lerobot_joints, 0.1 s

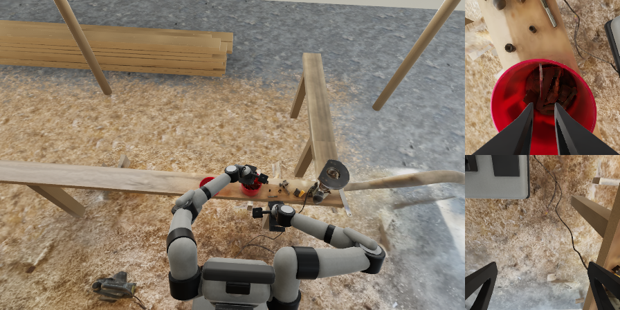R joints -54 73 -75 -143 -7 57 -58, 300 -170 187, -1 1 -100, 100 3 -1, 89. L joints -44 8 -53 -69 -24 15 -63, 532 -71 113, 5 -36 -93, -92 34 -19, 21. Camera -98 23 1357, 53 2 -85, 6 -100 2
{"right_j1.pos": -54.3, "right_j2.pos": 73.4, "right_j3.pos": -74.9, "right_j4.pos": -142.5, "right_j5.pos": -6.5, "right_j6.pos": 57.1, "right_j7.pos": -57.9, "right_grip.pos": 99, "left_j1.pos": -44.0, "left_j2.pos": 7.6, "left_j3.pos": -52.8, "left_j4.pos": -68.7, "left_j5.pos": -23.6, "left_j6.pos": 15.2, "left_j7.pos": -63.5, "left_grip.pos": 24}

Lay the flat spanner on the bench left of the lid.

{"right_j1.pos": -54.3, "right_j2.pos": 73.4, "right_j3.pos": -74.9, "right_j4.pos": -142.5, "right_j5.pos": -6.5, "right_j6.pos": 57.1, "right_j7.pos": -57.9, "right_grip.pos": 99, "left_j1.pos": -41.1, "left_j2.pos": 2.1, "left_j3.pos": -51.4, "left_j4.pos": -61.0, "left_j5.pos": -27.6, "left_j6.pos": 11.7, "left_j7.pos": -60.6, "left_grip.pos": 24}
